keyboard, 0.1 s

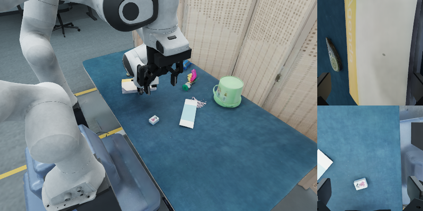R 5 353 465, 1 100 3, -88 2 -47, 85. L -128 639 891, -23 65 73, 10 76 -64, 85. Camera 692, -1 68 73, 100 1 0

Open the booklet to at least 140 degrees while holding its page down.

-
